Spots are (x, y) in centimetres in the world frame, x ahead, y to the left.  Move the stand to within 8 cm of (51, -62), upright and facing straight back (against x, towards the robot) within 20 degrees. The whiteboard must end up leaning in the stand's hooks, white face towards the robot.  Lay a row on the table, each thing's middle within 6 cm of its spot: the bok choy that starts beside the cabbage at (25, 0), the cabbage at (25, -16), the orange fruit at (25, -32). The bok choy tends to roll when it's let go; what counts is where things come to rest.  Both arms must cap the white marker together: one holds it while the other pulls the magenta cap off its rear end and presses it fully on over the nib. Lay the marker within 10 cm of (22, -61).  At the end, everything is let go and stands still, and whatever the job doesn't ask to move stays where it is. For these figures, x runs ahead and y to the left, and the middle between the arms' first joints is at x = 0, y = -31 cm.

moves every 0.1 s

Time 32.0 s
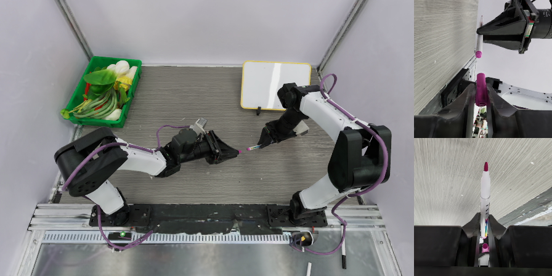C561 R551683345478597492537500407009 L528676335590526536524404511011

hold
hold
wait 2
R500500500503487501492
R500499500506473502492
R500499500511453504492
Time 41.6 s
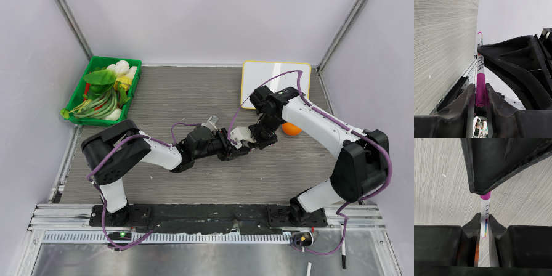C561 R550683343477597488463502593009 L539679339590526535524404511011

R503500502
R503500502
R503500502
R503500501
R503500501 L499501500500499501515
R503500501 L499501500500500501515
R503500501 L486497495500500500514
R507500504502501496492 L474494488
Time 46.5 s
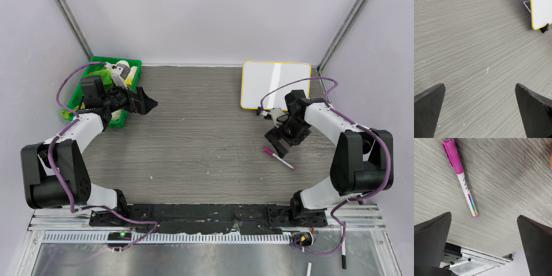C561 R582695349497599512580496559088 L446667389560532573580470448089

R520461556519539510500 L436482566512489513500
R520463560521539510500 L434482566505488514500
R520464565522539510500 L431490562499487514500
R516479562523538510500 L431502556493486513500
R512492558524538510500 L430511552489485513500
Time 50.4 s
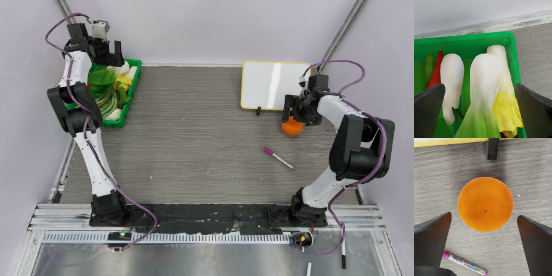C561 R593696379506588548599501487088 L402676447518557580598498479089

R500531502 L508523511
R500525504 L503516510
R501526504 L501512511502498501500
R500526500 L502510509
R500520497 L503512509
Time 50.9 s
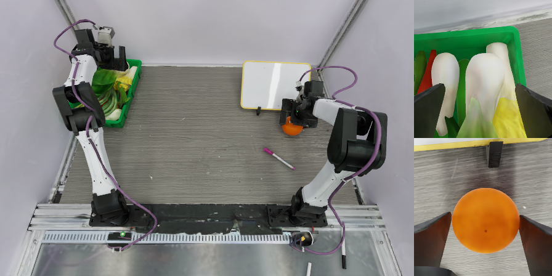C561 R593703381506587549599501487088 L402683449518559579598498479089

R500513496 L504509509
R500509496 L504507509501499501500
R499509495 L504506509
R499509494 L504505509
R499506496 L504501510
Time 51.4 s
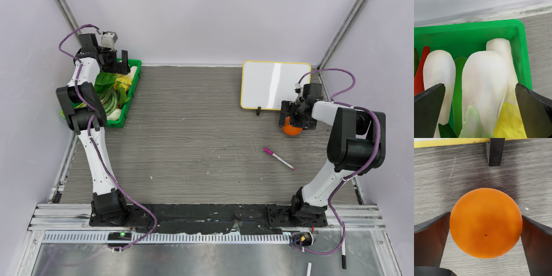C561 R593705380506587549599501487088 L403689450518561577598497479089

R500503498 L504496510503499501500
L504495509503499501500
L503494508503499500500
L503494507503499500500
L503493507503499500500
L503493507503499500500
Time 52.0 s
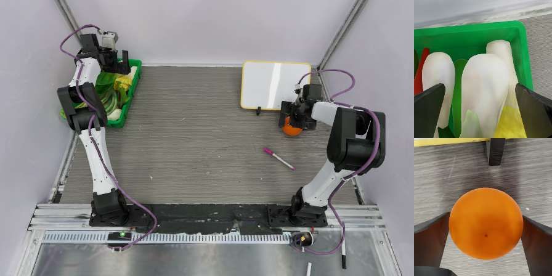C561 R593706380506587549599501487088 L403690451518561577598498479089

L503494506503499500500
L502494505
L501494504
L499496502
L498497500
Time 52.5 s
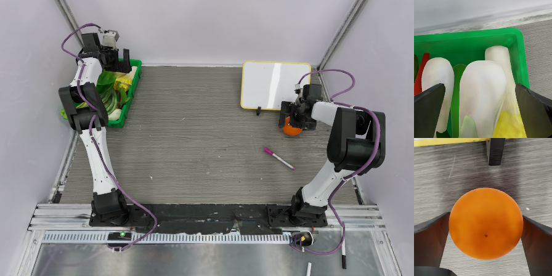C561 R593706380506587549599501487088 L404689452517559579598498480089

L499498500
hold
hold
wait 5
R500500499500500500460 L499499499500500500460
R500500499500500500460 L499499499500500500460
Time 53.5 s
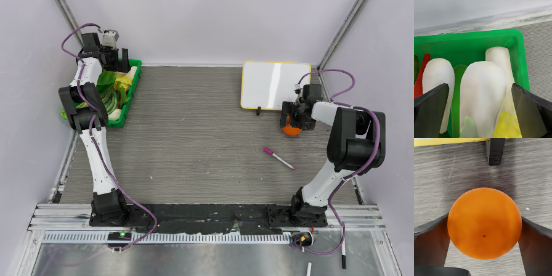C561 R593706380506587549599501487078 L404688452517559579598498480065

R500500499500500500460 L500499499500500500460
R500499499500500500460 L499498499500500500460
R500499499500500500460 L499498499500500500460
R500499499500500500460 L500498499500500500460
R493485498500496500490 L500498499500500500461
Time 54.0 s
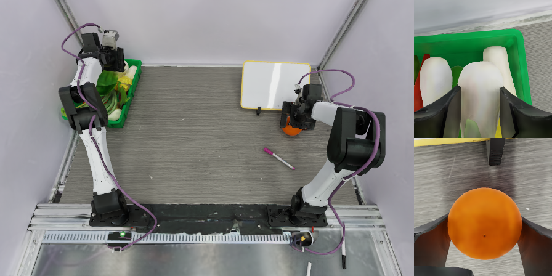C561 R593706380506587549599501487077 L404688452517559579598498480039

R487470497500492500490 L500498499500500500462
R463464489500485500490 L497496499500500500462
R442457485502479501490 L495494498
R423461485505476501490 L491489497
R417472479504477502490 L489484496
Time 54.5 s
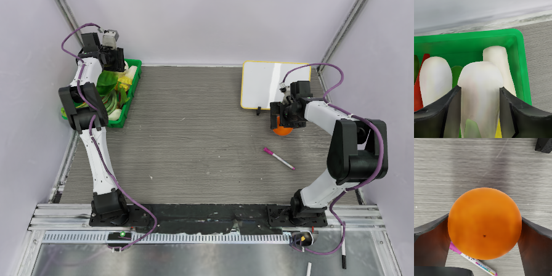C561 R576697375496587549600499509077 L404688452517559579598498480039

R418487472502479502490 L483480495
R421496467499482502490 L479478495502501500490
R422496469500484501490 L481473492503501500490
R422492473502485502490 L485471490503502500490
R422490475503485502490 L495457484504503500490
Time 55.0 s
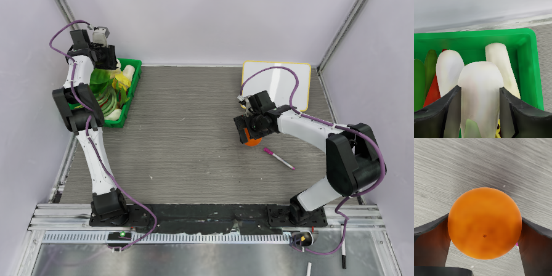C561 R543697361481589542591500541077 L396684450515559580599497483039

R423490476503486502490 L503442479505503500490
R421491479503486502490 L516427468506504500490
R417491483503486503490 L526420459507504500490
R432497492504489504490 L538437446506505504490
R447503498504492504490 L545458438505506508490
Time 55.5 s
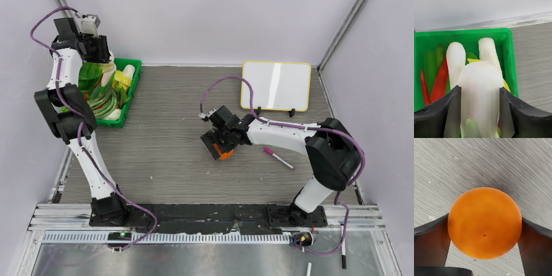C561 R515700348472590534577500564077 L401662435515555582598499483039

R467509506504496504490 L554482436505507512490
R475510513504498505490 L555495442507507515490
R478505515505498506490 L551500445508507517490
R480501514505498507490 L545499447509505518490
R484498512504499506490 L541497447510504519490
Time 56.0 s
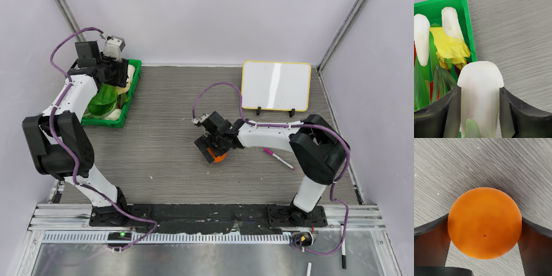C561 R510706348470589534575500566077 L423663407516557581595512473039

R488498509503499504490 L540497447511504519490
R491498506502499503490 L534510446510504520490
R492498505502499503490 L527523447509503520490
R492498505502500502490 L513542451508502520490
R492498505 L502553456508502520490
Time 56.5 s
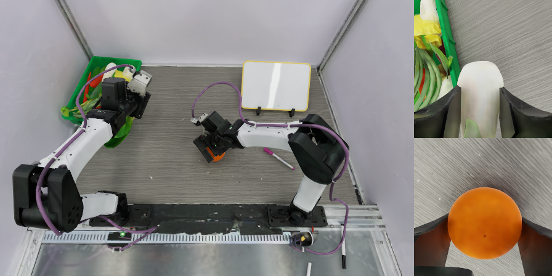C561 R509706349468588535574500567077 L438672382513554583588533465039

R493498504 L494554468508501518490
R495498504 L492548478509501515490
R496498503 L494531492509501511490
R497498502 L495518501510500507490
R497498502 L497511507509500504490
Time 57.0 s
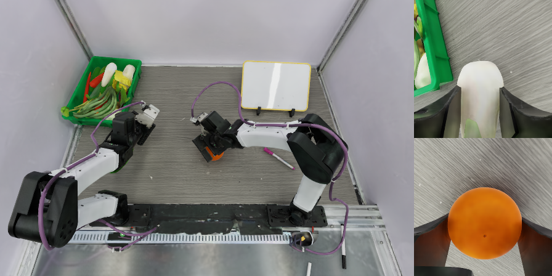C561 R508706350467587536574500567077 L436691370507554584582545464039

R498498501 L498514507507500503490
R499498501 L498515504504500502490
L498512503504500502490
L498504504504500502490
L498501504504500502490
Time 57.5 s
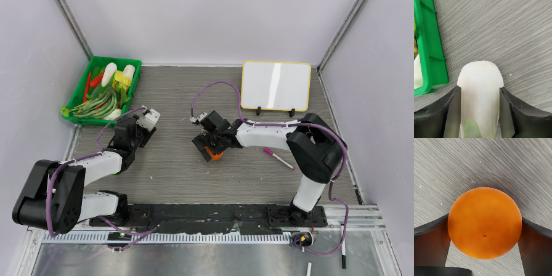C561 R508706351467587536574500567077 L435696371507550586582547466039

L498501503502500502490
L498503502
L498505500
L498505500
L498505499
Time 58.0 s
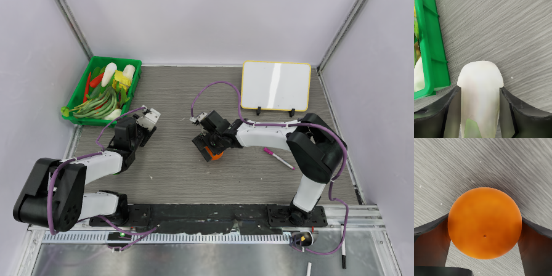C561 R508706351467587536574500567077 L435695372507549587581548467039

L498503499
L498501500
hold
hold
hold
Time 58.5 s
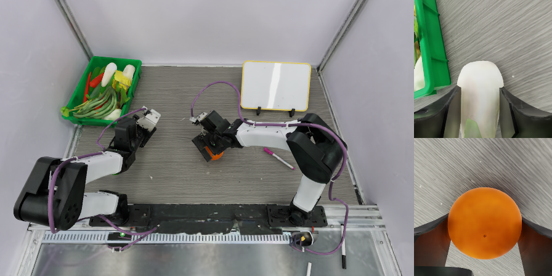C561 R508706351467587536574500567077 L435696372506549587581549467039

hold
R500499500500500501514 L501500500500500500540
R500499500500500501512 L501500500500500500540
R501490498500500501512 L500499500500500500540
R503480496 L500500500500500500516
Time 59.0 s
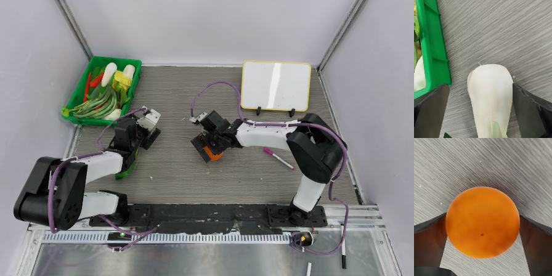C561 R508706350467587536574500567088 L435696372506548587581549467078

R507465492 L504494497500500500511
R509450490 L507487494500500500507
R514440488 L511475491
R518438484 L513465490
R529439479 L502458505496495491500
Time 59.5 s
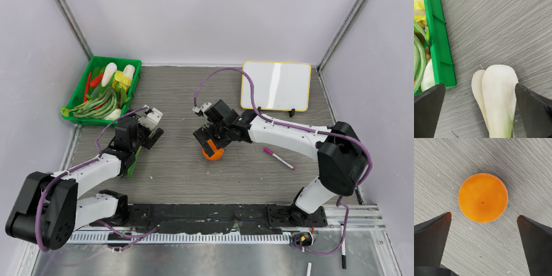C561 R510686348464585539574501567088 L438687371507545589580551468088

R538439476497500497500 L491456519492490483500
R537452477497500496500 L475465536488486475500
R532464480496500496500 L468474545486485469500
R523485486496500496500 L468486549484487465500
R516500491495500495500 L472488551485489462500
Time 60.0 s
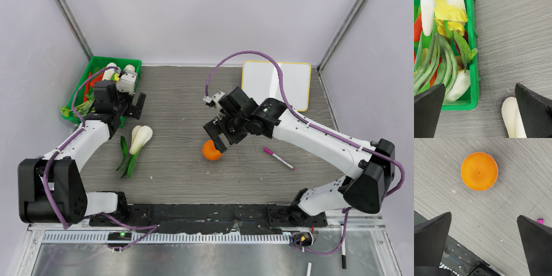C561 R518668342465585539574500567088 L423672390499550587595526486088

R510505494496500496500 L474488554487489461500
R506503496497499498500 L475489555489489460500
R504502499 L474494556489488460500
R502501500 L474499555489487459500
L475505556489487459500
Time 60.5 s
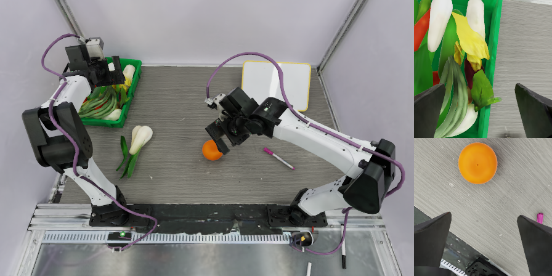C561 R520669341467587536574500567088 L409668414504556583599490502088

L477510556489486459500
L482518555489486459500
L487525552488486460500
L496524537489489466500
L503519523490492472500
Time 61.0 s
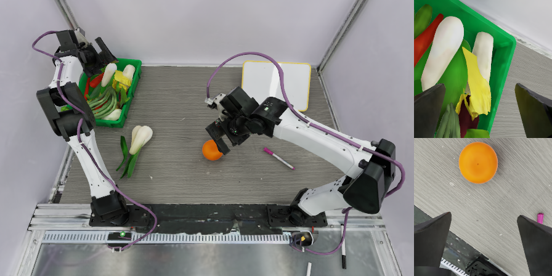C561 R520669341466587536574501567088 L396677441511560579584452525088

L509508505492495480500
L510496498496498486500
L508491495498500490500
L507491495499501493500
L506491495499501494500
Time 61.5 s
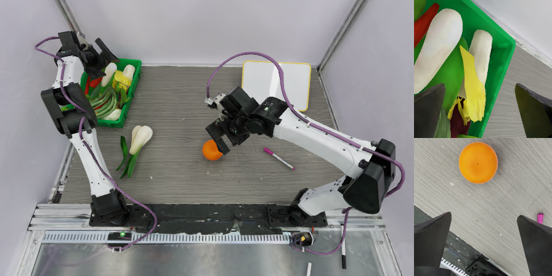C561 R520669341466587536574501567088 L397680443515562577578445530088

L505491495499501494500
L504491496499501495500
L502491498
L502493499
L502498500
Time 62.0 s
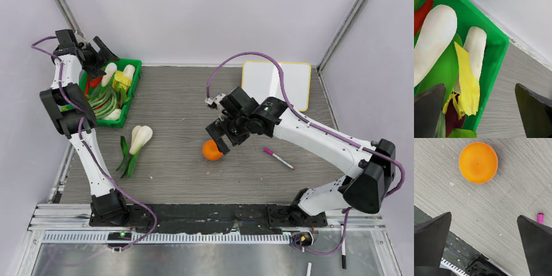C561 R520669341466587536574501567088 L398678442518562576575441530088

L501502499
hold
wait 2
L501509507500498501500
L501516513500495501500
L501524519500493501500
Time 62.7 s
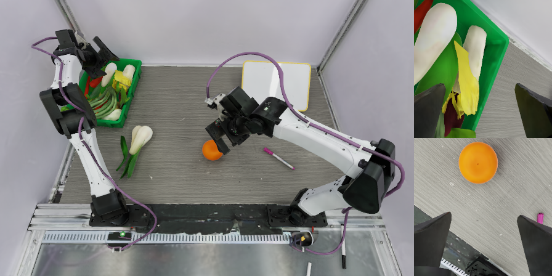C561 R520669341466587536574501567088 L398678442518562576574441531088

L500530523500492502500
L501528521500493502500
L503524520501494502500
L502515518502495502500
L501511518504495503500
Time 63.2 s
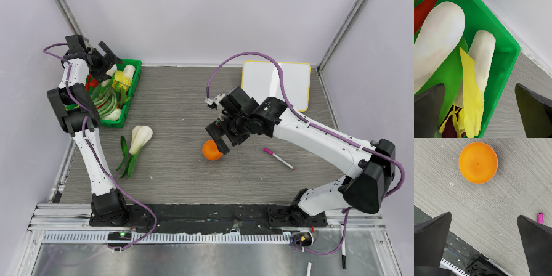C561 R520669341466587536574501567088 L399686446514564575572441536088

L501511516503496503500
L502513514502497503500
L504515512501498502500
L504516511501498502500
L504514511502498502500
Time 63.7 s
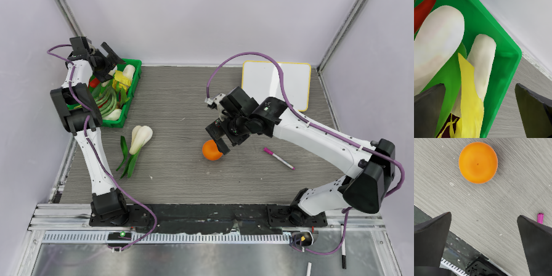C561 R520669341466587536574501567088 L401689448513563577571441537088

L504513511502498503500
L504514510501498503500
L503516507
L502516506
L501514505
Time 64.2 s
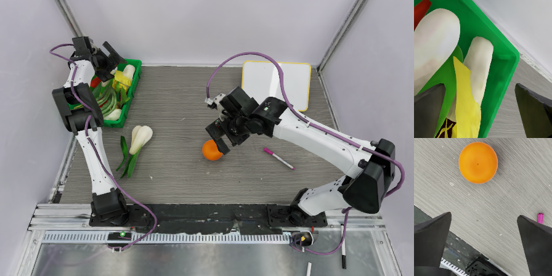C561 R520669341466587536574501567088 L402689450512562577572441536088

L500513505
L500513505
L501512504
L501511502
L500510499
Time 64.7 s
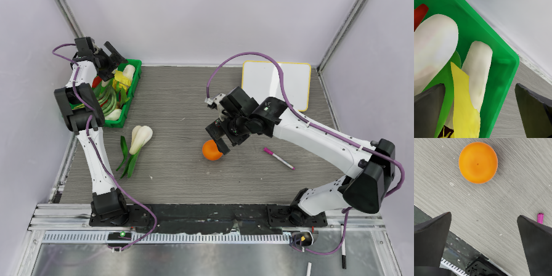C561 R520669341466587536574501567088 L402690452511561579573441535088

L500509497
L499509496
L499509496
L499508496
L499508496
L499508496
L499508496
L499508496
L499508496
L500508496
L500507496
L500507496
L500507496
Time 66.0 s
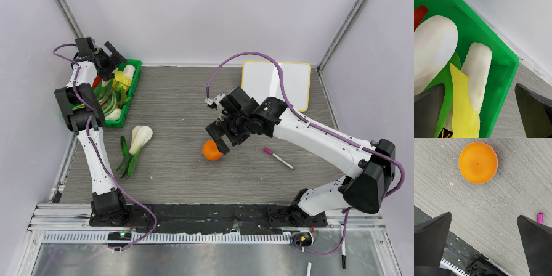C561 R520669341466587536574501567088 L402690452510560579573441535088

L500507496
L501508495497500499460
L502509494497500499460
L502505496498501499460
L502491502502501500460
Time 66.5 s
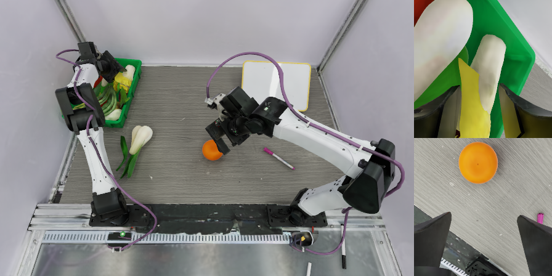C561 R520669341466587536574501567088 L402697449509566575571443541039

L501483505504502501460
L504478507506503500469
L505477506506503501486
L501480504504502503493
L497482503503500504500
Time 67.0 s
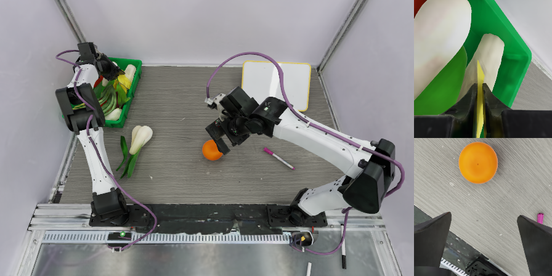C561 R520669341466587536574501567088 L403696450513564576570440538003

L497482503503500504500
L497483503503500504500
L497482503503500504498
L497482503503500504498
L496483503503500504498
L496483503503500504498
L496483503503500504498
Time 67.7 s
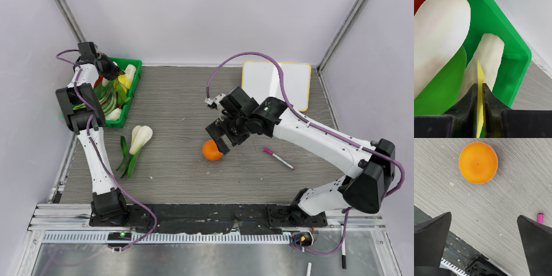C561 R520669341466587536574501567088 L404696450513564576571441538003

L496484503503499503498
L496484503503499502498
L497485503504499501498
L499486504504500500498
L500487505504501500498
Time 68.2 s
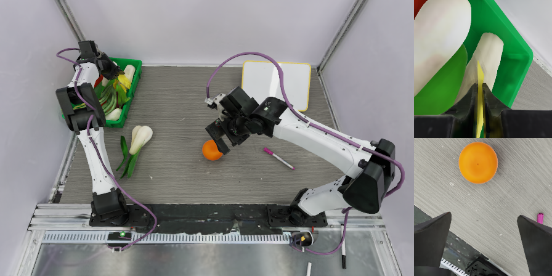C561 R520669341466587536574501567088 L403696449510565575572443540003

L501487505504501499498
L501488505504501499498
L501488505504501499498
L501488505504501499498
L501488505504501499498
L501489505504501499498
L500489505504501500498
L500491504504501500498
L500492504503501499498
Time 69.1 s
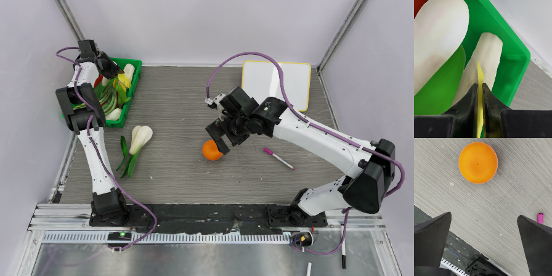C561 R520669341466587536574501567088 L403694450510565576572443539003

L500493503503501499498
L501496503
L501499502
L502501502
L502501501
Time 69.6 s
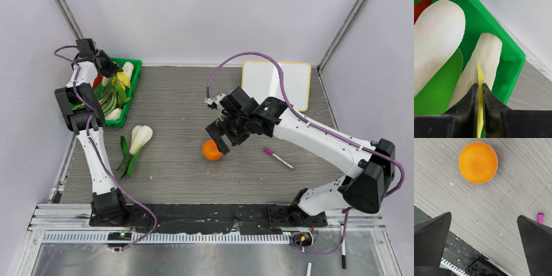C561 R520669341466587536574501567088 L403692450511563577572442537003

L502502501
L502502501
L502502501
L502502501
L502502501
L501502501
L501502500
L500497501502502500498
L499492502503503499498
L499481503507506499498
L499471504510508498498
L500452503513508498498
L502435503516507498498
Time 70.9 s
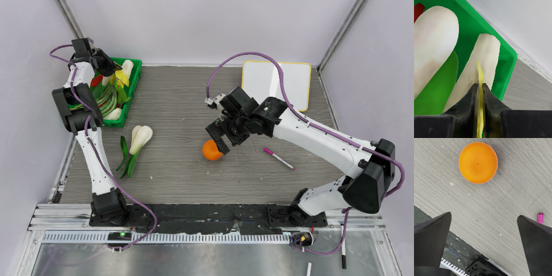C561 R520669341466587536574501567088 L402688451517557580571437530003

L516423493515505499498
L531419483513504500498
L551442470508502500498
L570470464502502499498
L579501457498502499498
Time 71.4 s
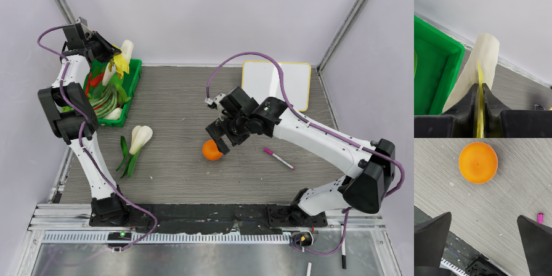C561 R520669341466587536574501567088 L416660443521542588573433515003

L576519454495500501498
L560525445495499505498
L546520440497498510498
L538514436500499513498
L535512434501500515498
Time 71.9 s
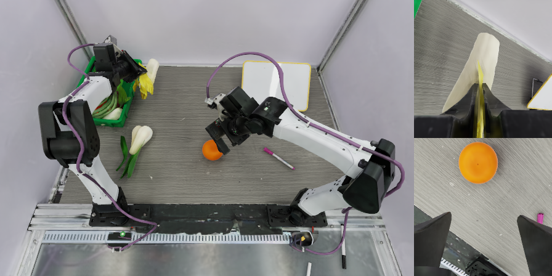C561 R520669341466587536574501567088 L442664418524546586577437512003

L534516433501501516498
L534522432499502517498
L533527431498501518498
L532529430497501519498
L531530429497500520498
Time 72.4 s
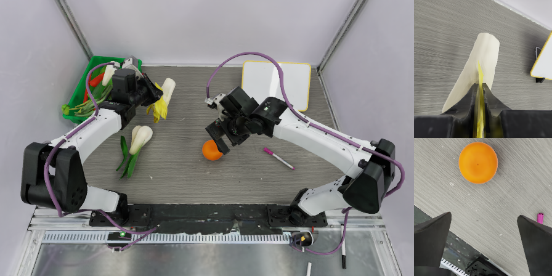C561 R520669341466587536574501567088 L461664390526543586586449500003

L528531429496500520498
L521543430495499520498
L514555430493498521498
L500578438491498518498
L489591446491499516498
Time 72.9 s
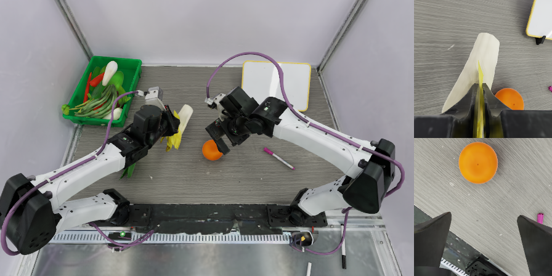C561 R520669341466587536574501567088 L476673362531544584591461487003

L481583466493496512498
L482563483496494509498
L491534497499495505498
L494523503500495503498
L492520501499495504498
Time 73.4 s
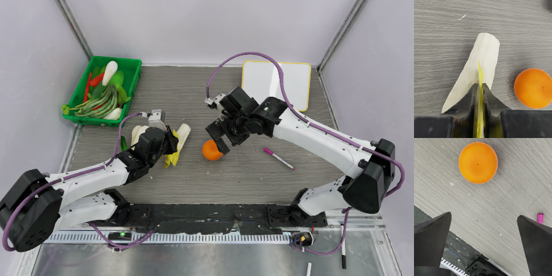C561 R520669341466587536574501567088 L473688357529546584593464488003

L489521498497495506498
L488522496496495507498
L488523495495496507498
L488524495494496508498
L488525494494496508498
